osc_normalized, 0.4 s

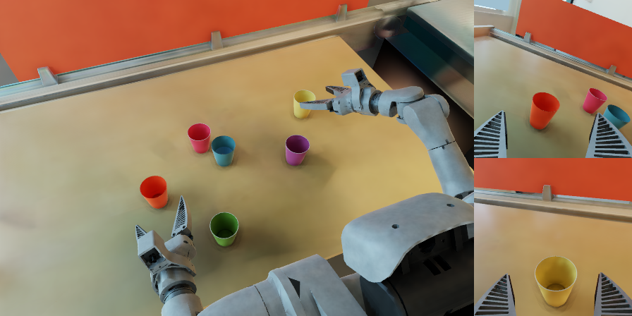R 647 -326 122, 80 28 -53, 33 -94 0, 119. L 357 263 169, 93 1 -37, 13 -94 31, 119. Camera -57 209 903, 56 -20 -80, -34 -94 0

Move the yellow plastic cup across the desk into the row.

[0.008, -0.003, 0.000, 0.000, 0.000, 0.000, -1.00, 0.000, 0.000, 0.000, 0.000, 0.000, 0.000, -0.98]
